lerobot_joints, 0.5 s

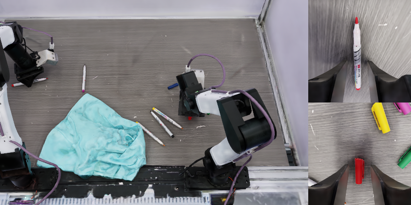R joints 21 75 26 -9 15 22, 251 -238 18, 57 -6 -82, -8 -100 1, 36. L joints 9 125 92 -57 13 84, 401 363 16, 4 -23 -97, -97 -26 2, 33. Camera -422 -101 1070, 56 -1 -83, -1 -100 0
{"right_j1.pos": 21.3, "right_j2.pos": 75.1, "right_j3.pos": 26.1, "right_j4.pos": -9.1, "right_j5.pos": 15.0, "right_j6.pos": 21.6, "right_grip.pos": 41, "left_j1.pos": 9.1, "left_j2.pos": 124.9, "left_j3.pos": 91.5, "left_j4.pos": -56.7, "left_j5.pos": 13.2, "left_j6.pos": 84.1, "left_grip.pos": 38}

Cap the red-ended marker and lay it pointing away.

{"right_j1.pos": 21.3, "right_j2.pos": 75.1, "right_j3.pos": 26.1, "right_j4.pos": -9.2, "right_j5.pos": 15.0, "right_j6.pos": 21.6, "right_grip.pos": 0, "left_j1.pos": 8.9, "left_j2.pos": 123.8, "left_j3.pos": 91.1, "left_j4.pos": -56.3, "left_j5.pos": 13.2, "left_j6.pos": 83.8, "left_grip.pos": 0}
